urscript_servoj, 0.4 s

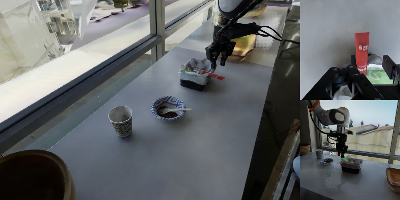R joints -2 -6 -12 -134 -2 124 9, 459 -111 162, -8 3 -100, 37 93 0, 48. Camera 191 581 563, 54 -53 -65, -72 -69 -5
servoj([-0.0319, -0.1003, -0.2060, -2.3311, -0.0284, 2.1643, 0.1528])
rq_move(116)

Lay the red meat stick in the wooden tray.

servoj([-0.0398, -0.0427, -0.2119, -2.3520, -0.0066, 2.2219, 0.1039])
rq_move(115)
